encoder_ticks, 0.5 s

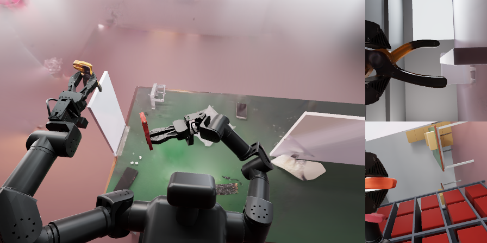R joints -64 -21 49 -98 109 -42 -46, 329 188 400, -41 91 -1, -88 -40 24, 19. L joints -38 148 -29 -124 -45 9 1, 488 454 604, 100 -4 0, 4 100 4, 45. Camera -127 22 1222, 57 3 -82, 9 -100 3
1324,1811,2608,938,3293,1568,1520,19,1618,3732,1716,633,1533,2155,2064,45

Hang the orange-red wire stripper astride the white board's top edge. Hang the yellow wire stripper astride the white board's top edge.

1324,1811,2608,938,3293,1568,1520,0,1640,3688,1654,575,1462,2241,2022,0
